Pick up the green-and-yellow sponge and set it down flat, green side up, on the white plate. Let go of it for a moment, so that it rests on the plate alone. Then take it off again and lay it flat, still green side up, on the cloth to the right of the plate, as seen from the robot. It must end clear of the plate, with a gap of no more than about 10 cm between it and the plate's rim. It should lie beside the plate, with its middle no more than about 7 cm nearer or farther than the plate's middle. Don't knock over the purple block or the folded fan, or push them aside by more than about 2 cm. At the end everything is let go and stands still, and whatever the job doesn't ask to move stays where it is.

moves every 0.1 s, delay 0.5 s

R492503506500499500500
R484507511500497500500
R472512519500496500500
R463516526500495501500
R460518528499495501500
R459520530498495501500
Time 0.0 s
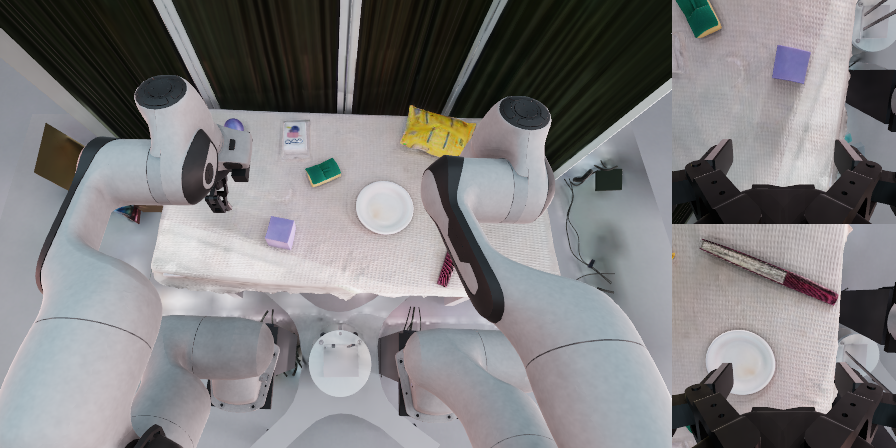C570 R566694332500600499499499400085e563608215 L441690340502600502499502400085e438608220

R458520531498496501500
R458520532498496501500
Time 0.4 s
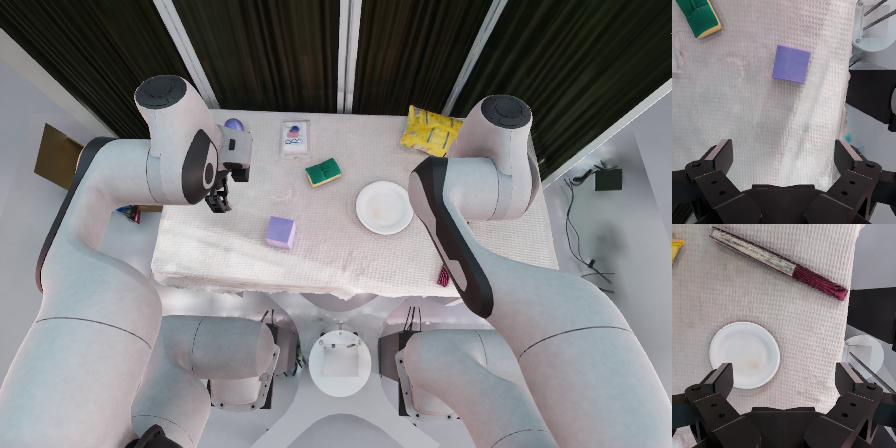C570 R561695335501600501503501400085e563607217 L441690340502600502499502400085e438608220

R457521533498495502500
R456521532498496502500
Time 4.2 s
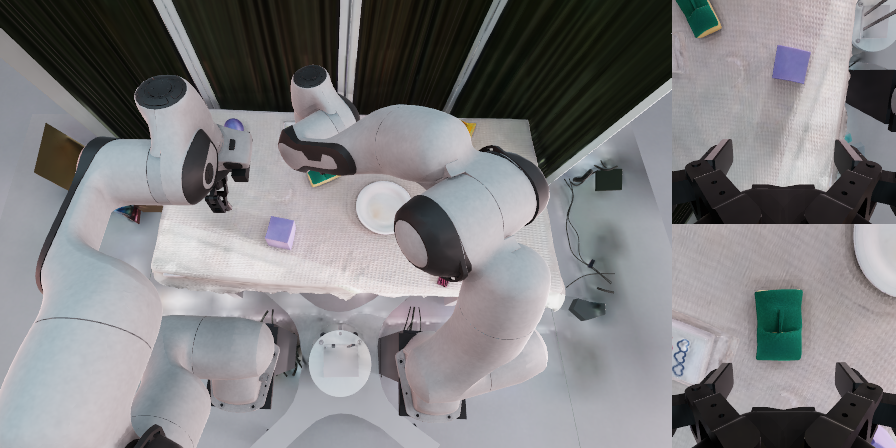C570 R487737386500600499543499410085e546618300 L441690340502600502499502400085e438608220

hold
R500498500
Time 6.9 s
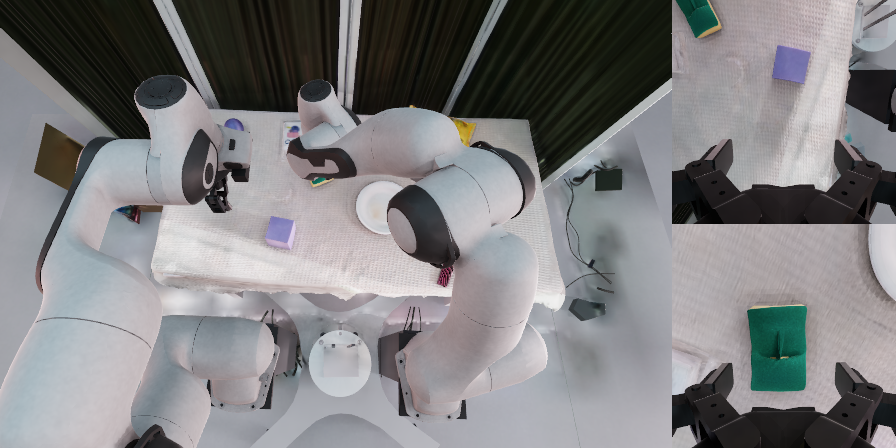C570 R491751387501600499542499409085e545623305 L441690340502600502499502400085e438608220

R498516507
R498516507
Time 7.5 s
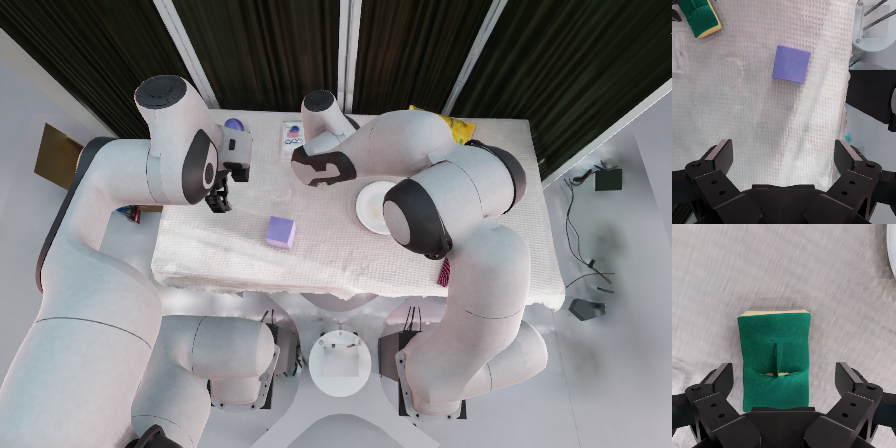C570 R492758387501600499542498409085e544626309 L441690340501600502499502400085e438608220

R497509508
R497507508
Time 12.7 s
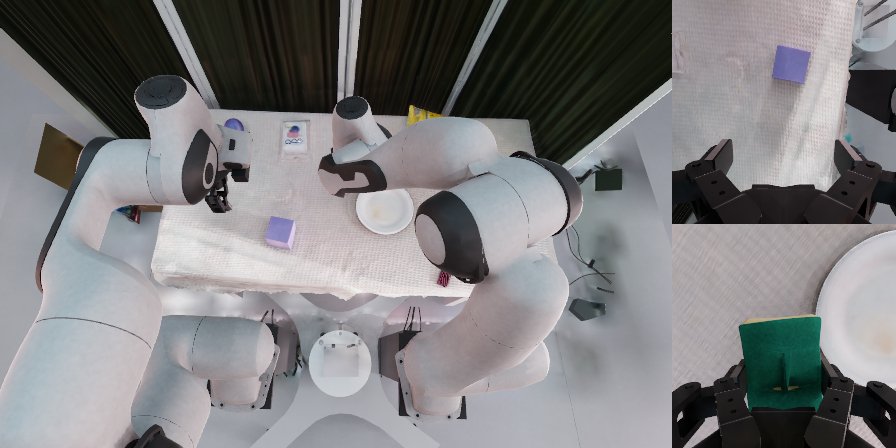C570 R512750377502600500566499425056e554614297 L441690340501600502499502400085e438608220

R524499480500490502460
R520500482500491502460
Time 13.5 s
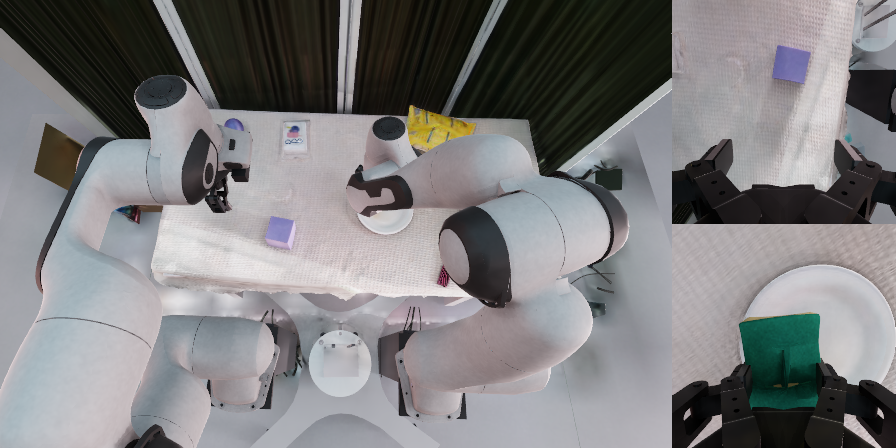C570 R531752365502600499582498443048e559608288 L441690340501600502499502400085e438608220

R503503496500498501490
R504503497
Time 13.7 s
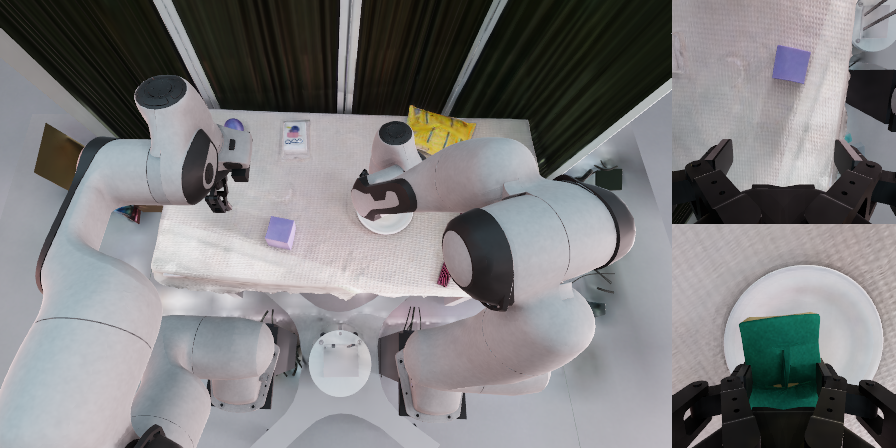C570 R534752362501600499584498446048e560607286 L441690340501600502499502400085e438608220

R505503498500498501490
R505503500
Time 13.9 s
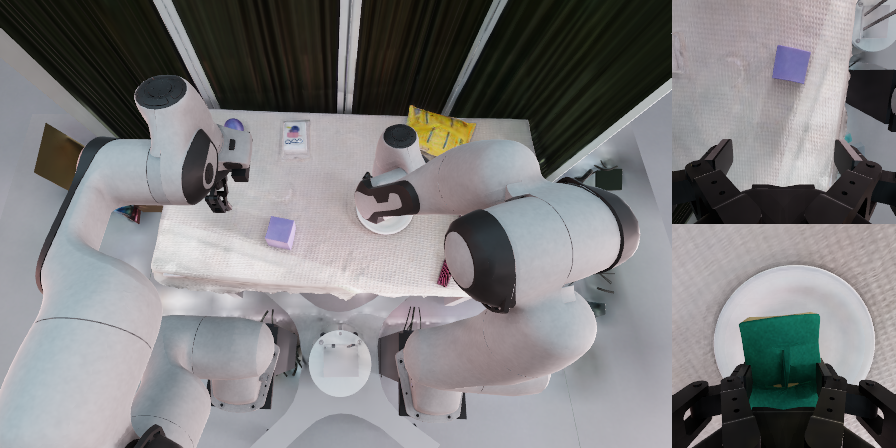C570 R535753361501600499585498448048e561607286 L441690340501600502499502400085e438608220

R503502501
R502501503
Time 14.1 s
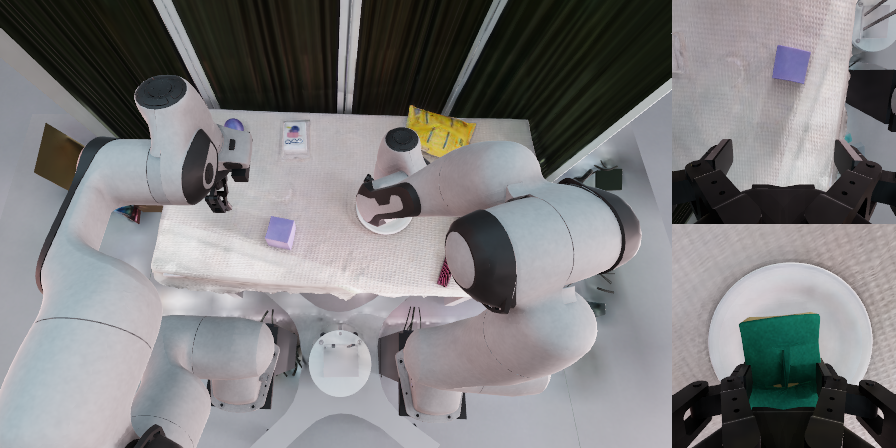C570 R536754360501600500586499449048e561607286 L441690340501600502499502400085e438608220

R500500503
R500500504
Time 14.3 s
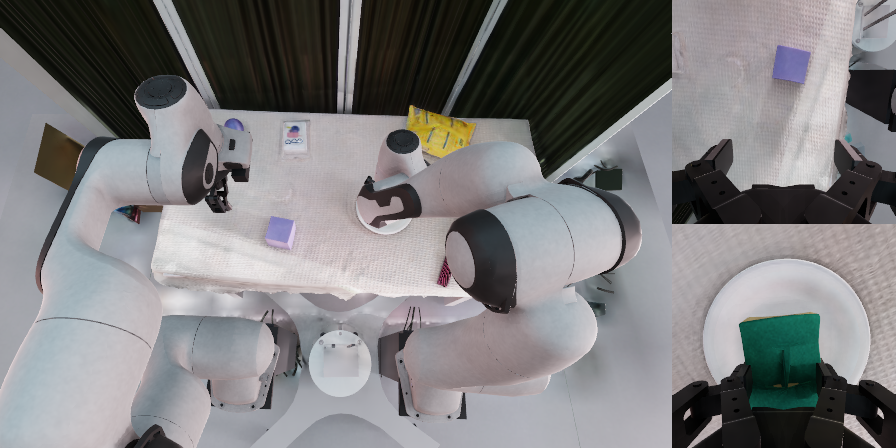C570 R537754359501600499586499450048e561607286 L441690340501600502499502400085e438608220

R500500504
R500500504
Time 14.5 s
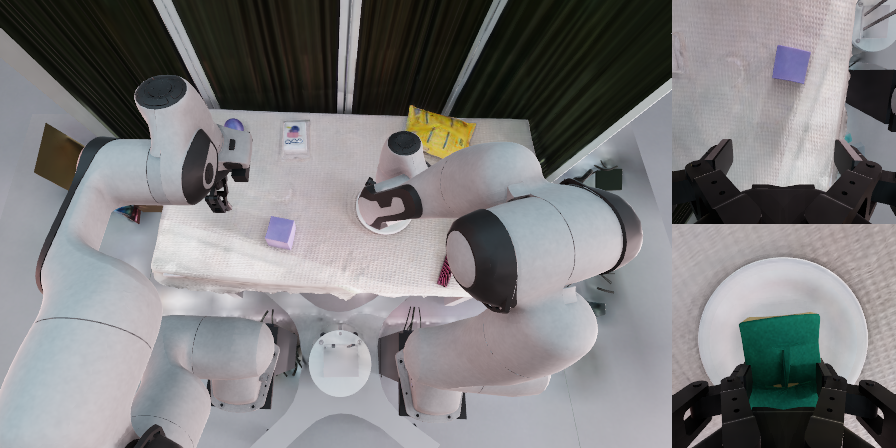C570 R538755358501600499587499451048e561607286 L441690340501600502499502400085e438608220

R500500503
R499500503
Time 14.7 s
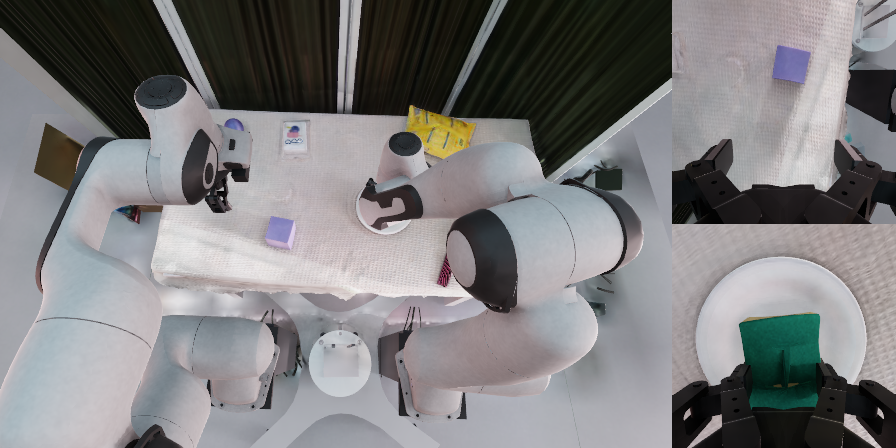C570 R538755358501600499587499451048e561607286 L441690340501600502499502400085e438608220

R498500502
R497500502
R498500502
R498500502
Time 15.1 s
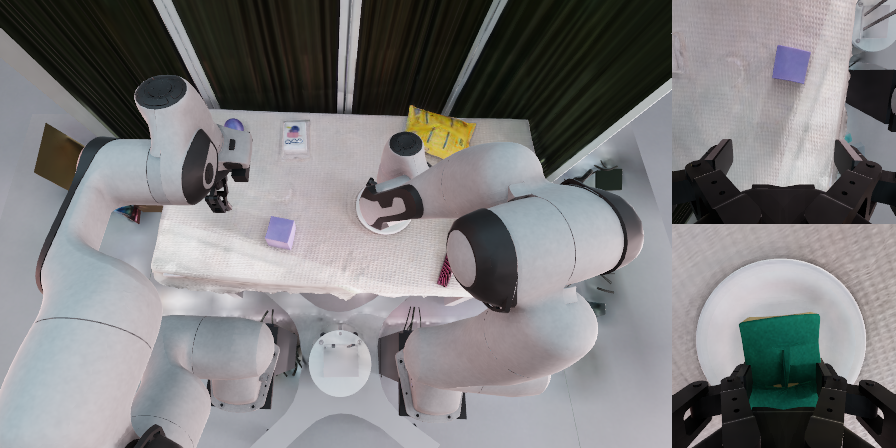C570 R538755359501600500587499451048e561607286 L441690340501600502499502400085e438608220

R499500502
hold
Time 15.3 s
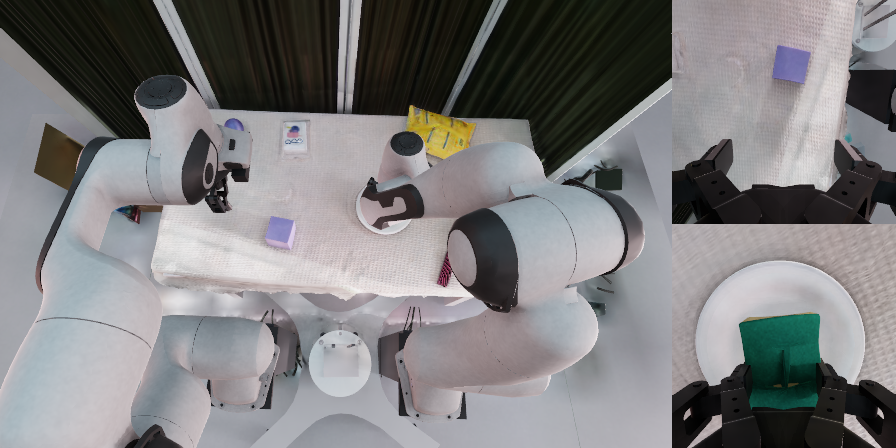C570 R538755359500600500587500451048e562607286 L441690340501600502499502400085e438608220

hold
hold
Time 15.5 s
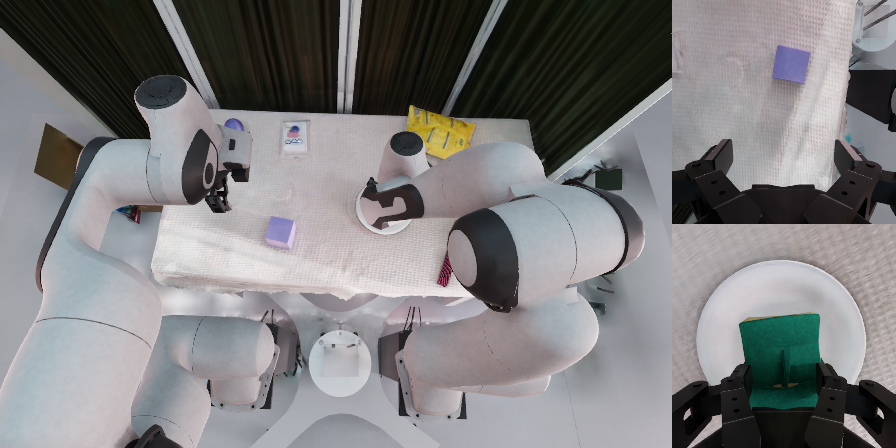C570 R538755359500600500587500451048e562607286 L441690340501600502499502400085e438608220

hold
hold
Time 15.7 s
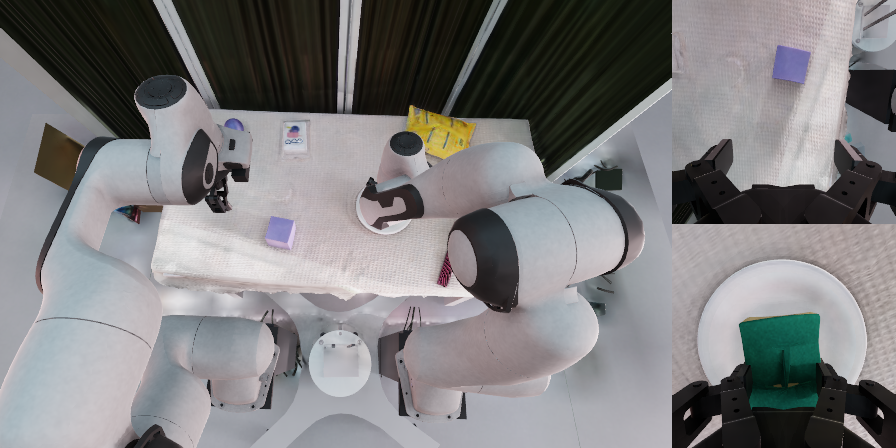C570 R538755359500600500587500451048e562607286 L441690340501600502499502400085e438608220

hold
hold
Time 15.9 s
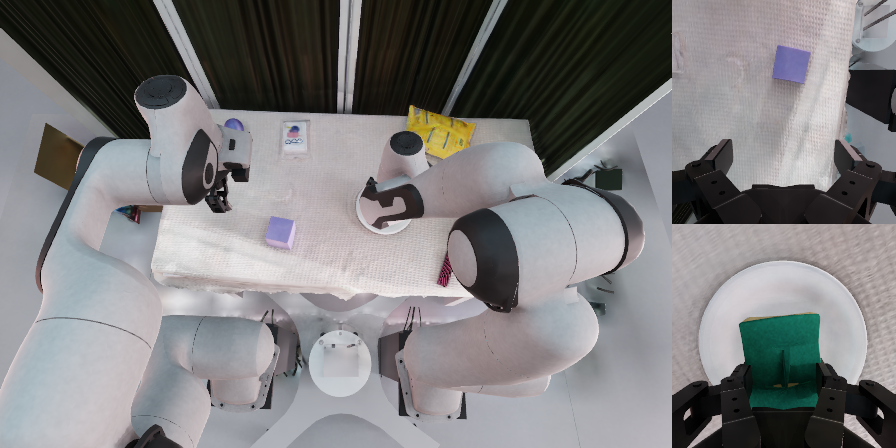C570 R538755359500600500587500451048e562607286 L441690340501600502499502400085e438608220

hold
hold
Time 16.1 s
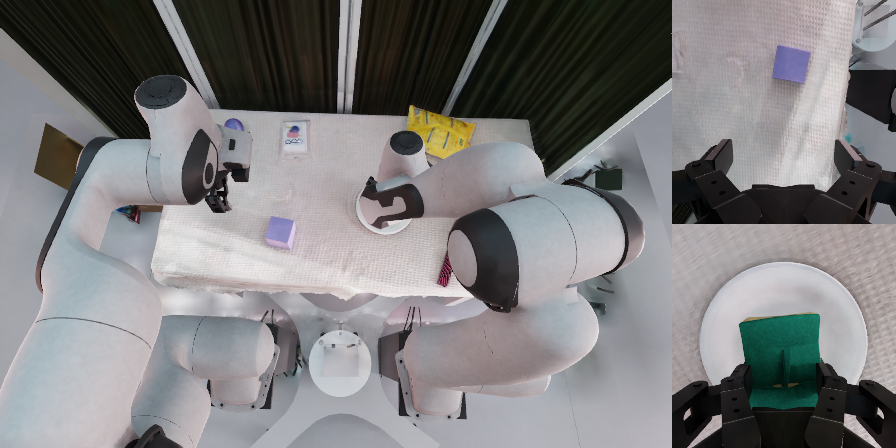C570 R538755359500600500587500451048e562607286 L441690340501600502499502400085e438608220

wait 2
R501506500
R502511501
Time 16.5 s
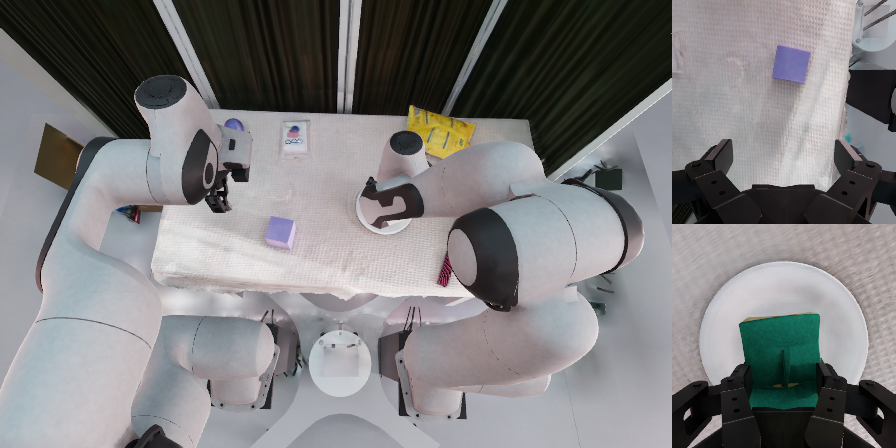C570 R538755359500600500587500451048e562607286 L441690340501600502499502400085e438608220

R502515502
R503513503
R503512504
R503511505
R502511505
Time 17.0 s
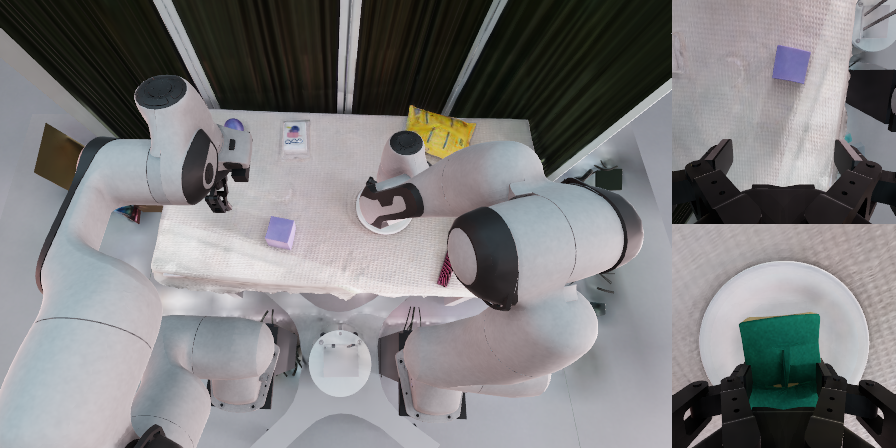C570 R538755359500600499587500451048e562607287 L441690340501600502499502400085e438608220

R502512504
R501512504
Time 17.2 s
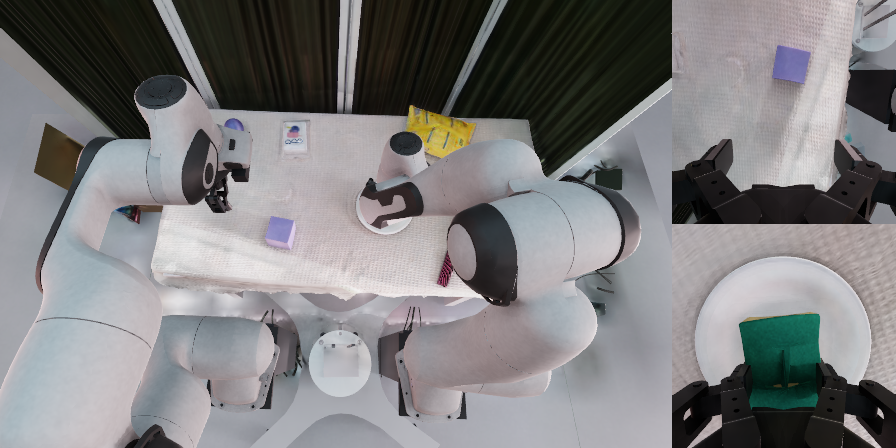C570 R538757359499600498587500451048e562608288 L441690340501600502499502400085e438608220

R500510503
R499507503
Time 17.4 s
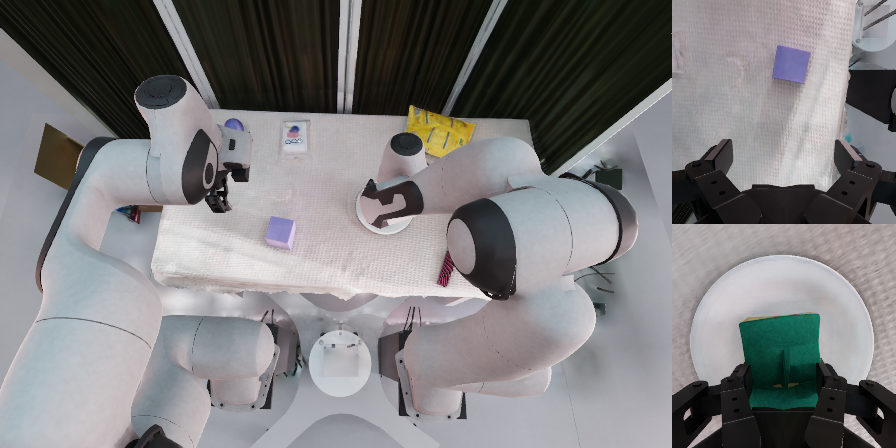C570 R538758359499600498587500450048e562609289 L441690340501600502499502400085e438608220

R499504503
R499503503
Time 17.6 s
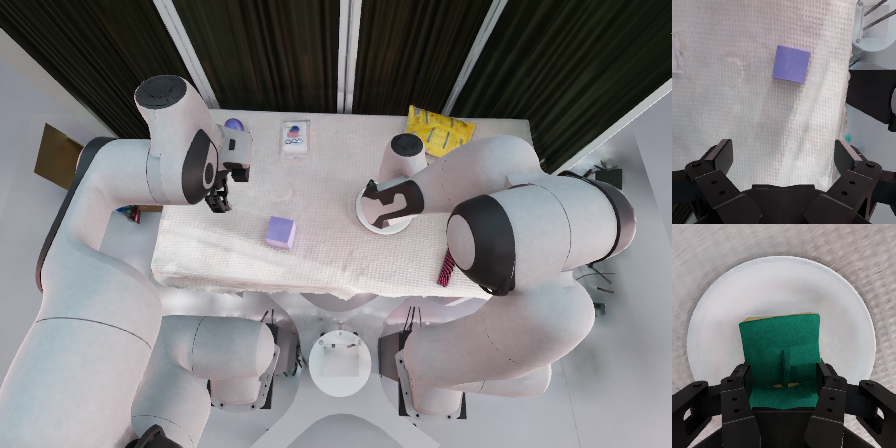C570 R538760359499600497587500451048e563609291 L441690340501600502499502400085e438608220

R499503503
R499503502
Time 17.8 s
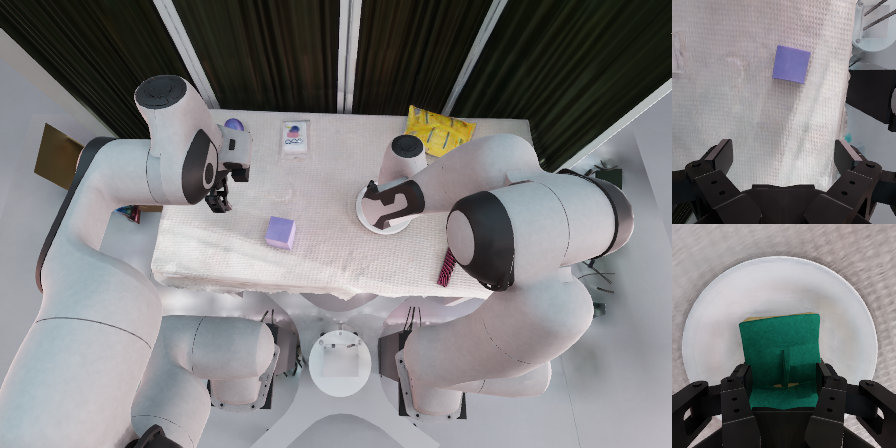C570 R539762359499600497587500451048e563610292 L441690340501600502499502400085e438608220

R499502501
hold
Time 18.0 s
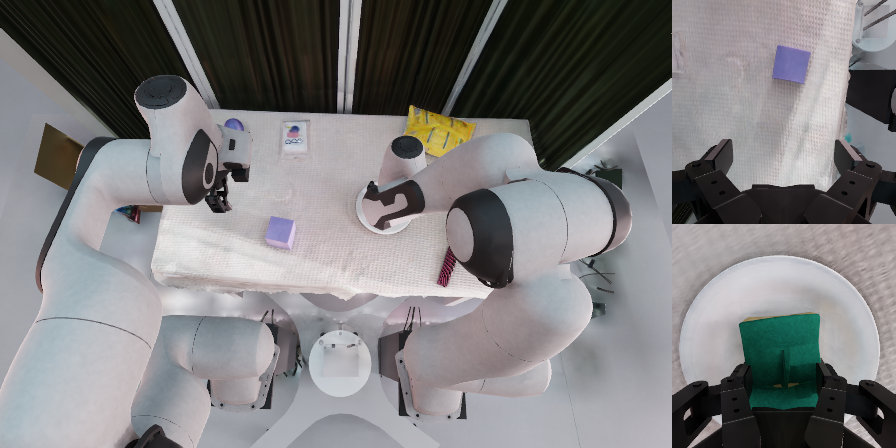C570 R539762359499600497587500451048e563611293 L441690340501600502499502400085e438608220

R500501500500499500537
R500501500500499500537
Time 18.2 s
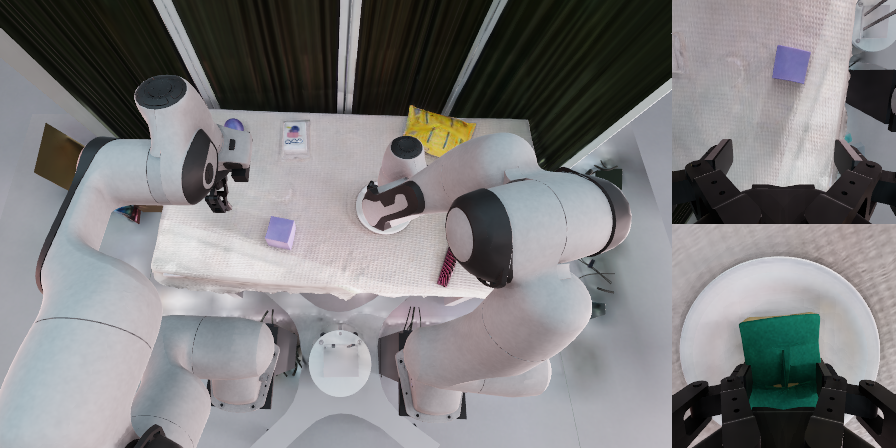C570 R539762359499600498587500451048e563611293 L441690340501600502499502400085e438608220

R500501500500499500537
R501500500500500500529
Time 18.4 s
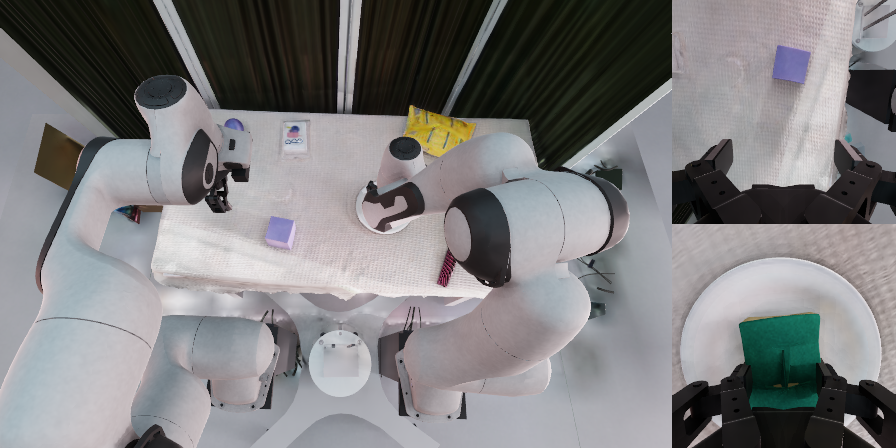C570 R539763360500600499587500451048e562611293 L441690340501600502499502400085e438608220

R501498500500500500520
R501497501500500500511
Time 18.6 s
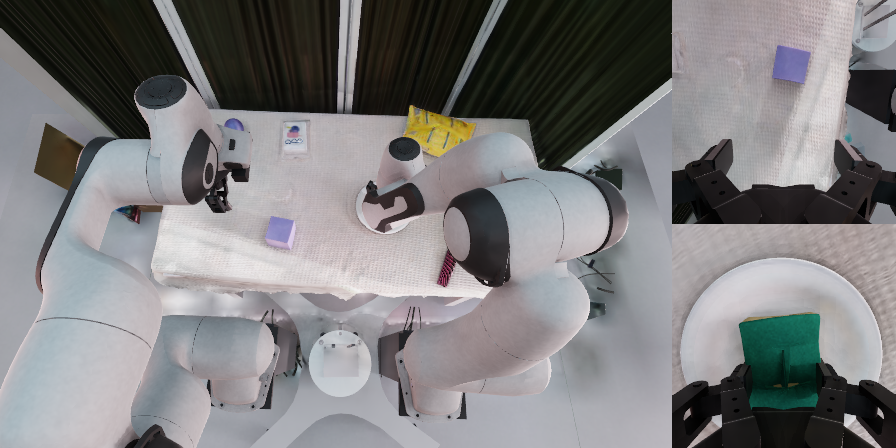C570 R538763360500600500587500451048e562611293 L441690340501600502499502400085e438608220

R501497501
R501497500
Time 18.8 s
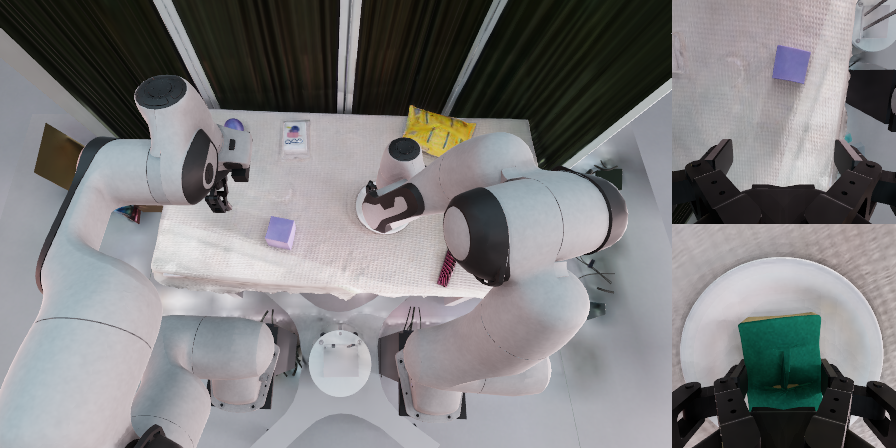C570 R538763360500600500587500451056e562611294 L441690340501600502499502400085e438608220

R501498499
R501498499
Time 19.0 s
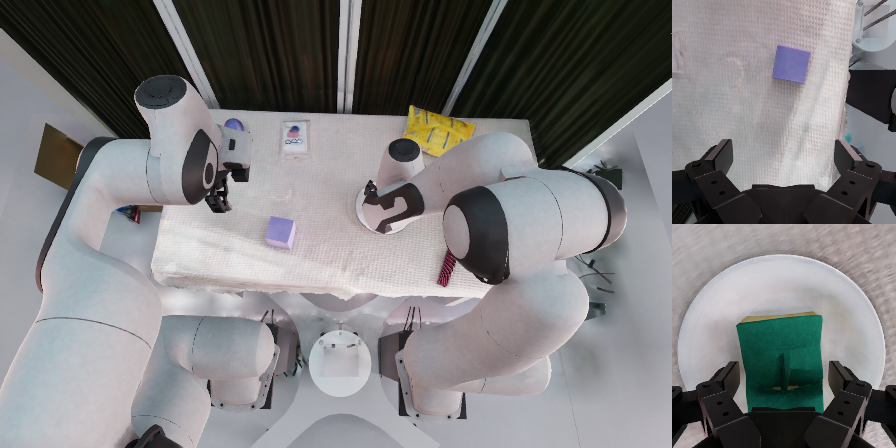C570 R538764360500600499587500451079e562611294 L441690340501600502499502400085e438608220

R501498498
R501498498
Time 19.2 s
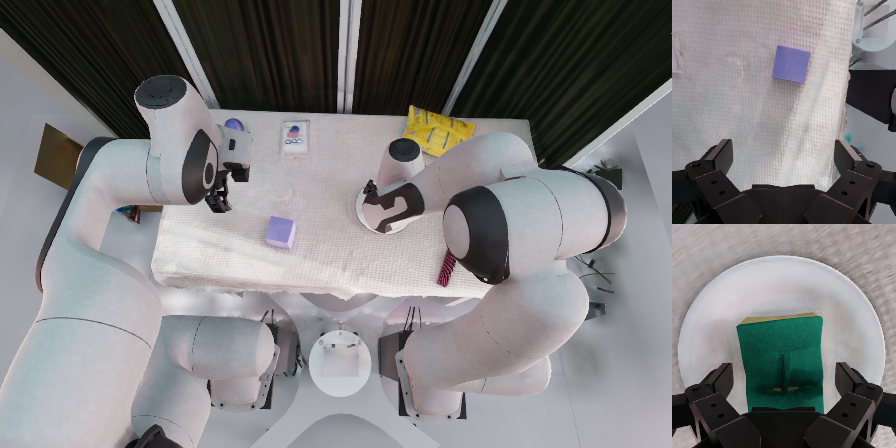C570 R538764360500600499587500451085e562611294 L441690340501600502499502400085e438608220

R501498498
R501498498
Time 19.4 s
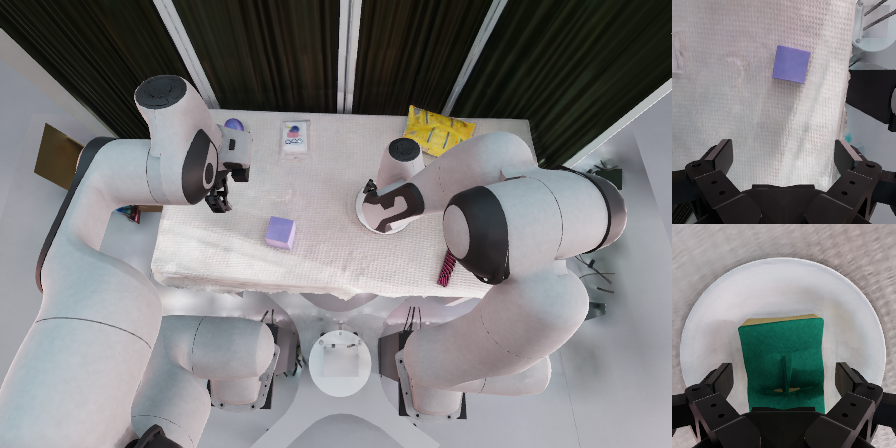C570 R538763360500600500587500451085e562611294 L441690340501600502499502400085e438608220

R501498498
R501498498
R501498498
R501499498
R501500497
R500500497
R500500497
R500500498
hold
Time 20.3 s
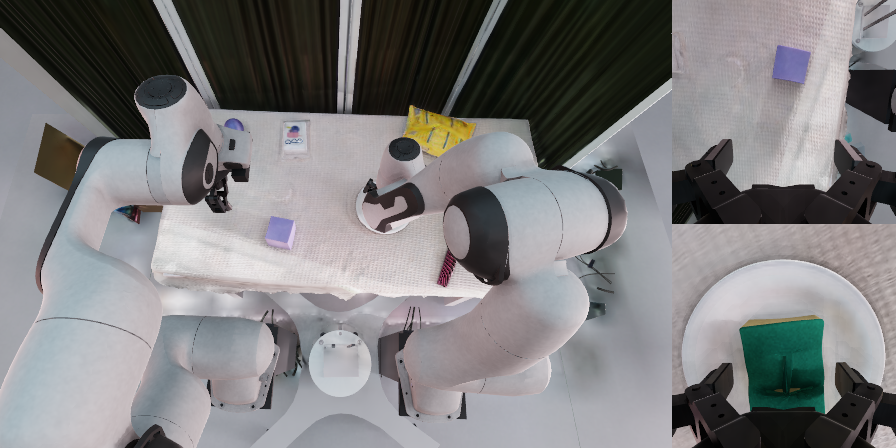C570 R538763360500600500587500451085e562611294 L441690340501600502499502400085e438608220

hold
hold
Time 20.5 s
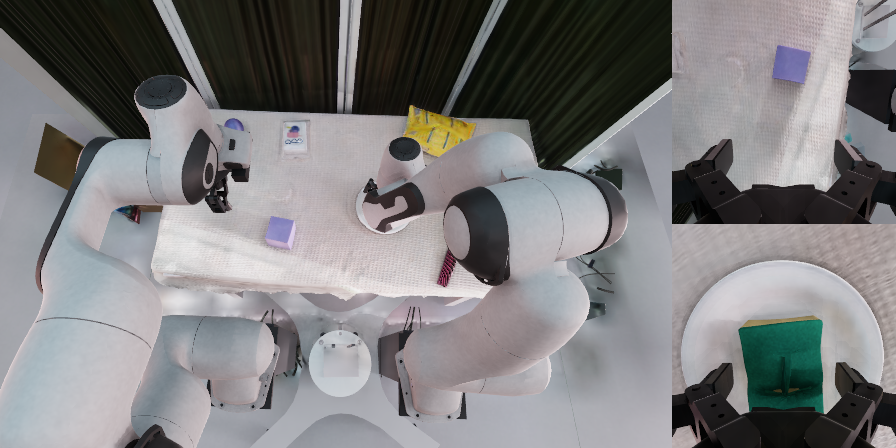C570 R539763360500600500587500451085e562611294 L441690340501600502499502400085e438608220

hold
hold
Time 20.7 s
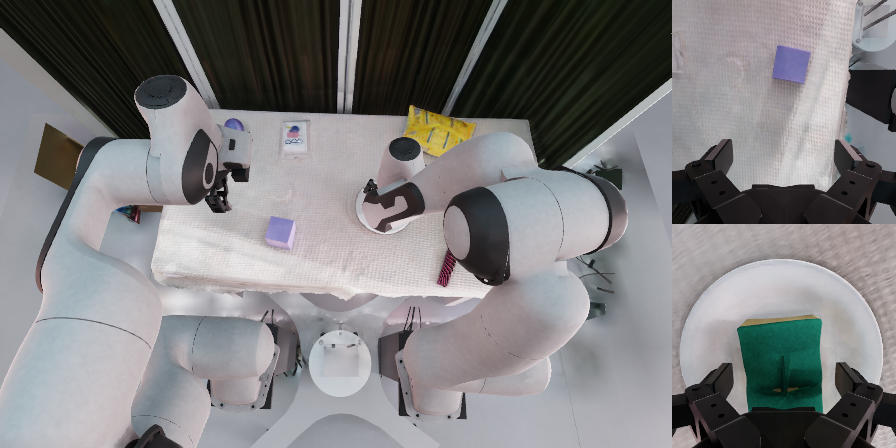C570 R539763360500600500587500451085e562611294 L441690340501600502499502400085e438608220

R499500500500500500460
R499500500500500500460
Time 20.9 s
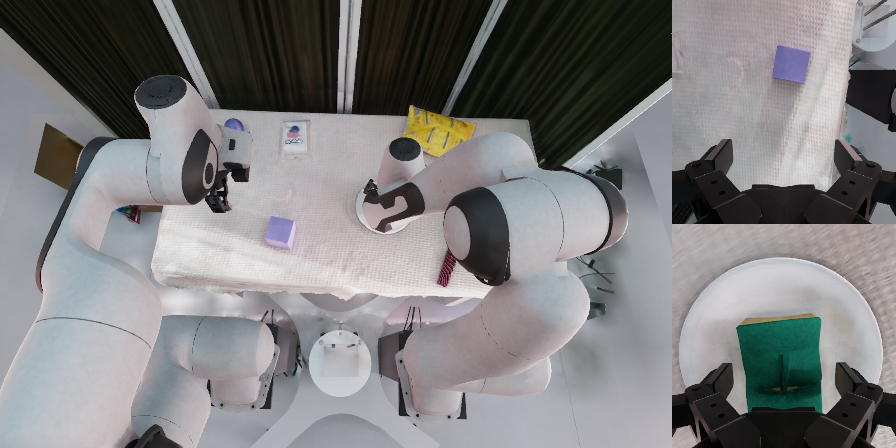C570 R539763360500600499587500451085e562611294 L441690340501600502499502400085e438608220

R500500500500500500460
R500500500500500500460
R500500500500500500460
R500500500500500500460
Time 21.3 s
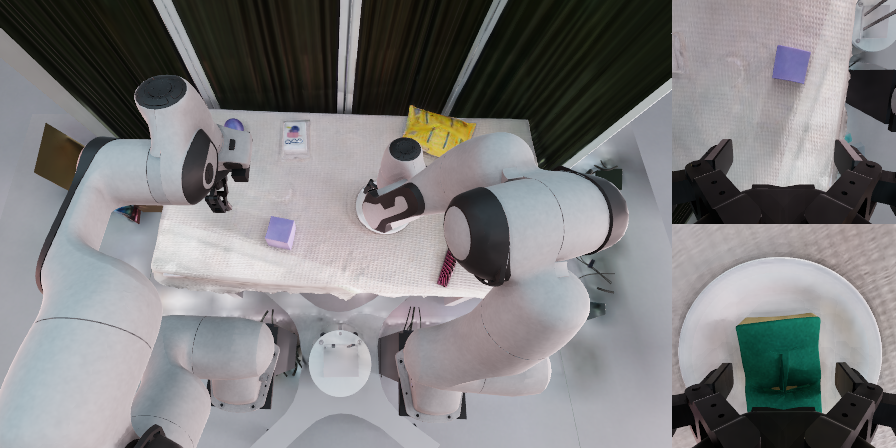C570 R539763360500600499587500451083e562611294 L441690340501600502499502400085e438608220

R500501500500500500460
R500501500500500500460
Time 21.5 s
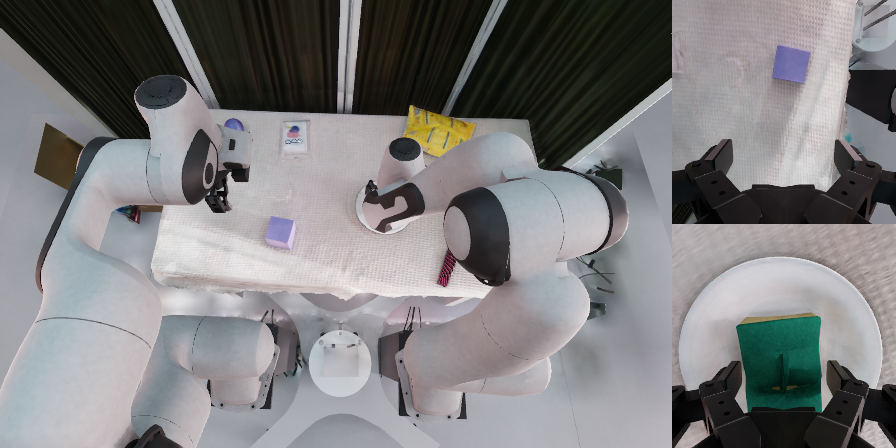C570 R538763360500600499587500451066e562611294 L441690340501600502499502400085e438608220

R500501500500500500460
hold
